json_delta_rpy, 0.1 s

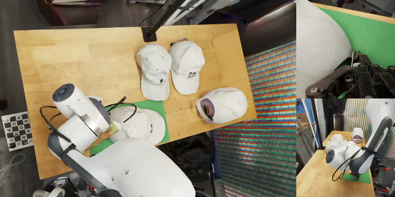R 354 142 19, -34 -52 -78, -66 73 -20, 0. Camera 383 292 886, 19 -35 -92, 15 -91 38

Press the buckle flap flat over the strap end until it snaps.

{"arm": {"position": {"x": 0.0, "y": 0.4, "z": -0.1}}}
